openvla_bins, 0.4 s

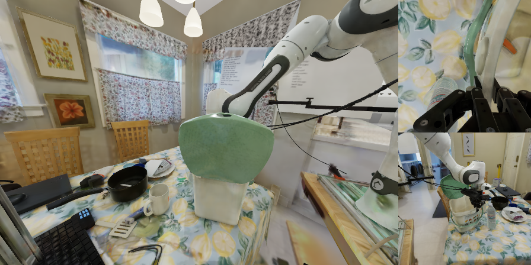R 68 148 588, -3 97 23, -11 23 -97, 19. Camera 483, 3 -96 -27

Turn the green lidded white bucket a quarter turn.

128 128 128 128 128 128 1
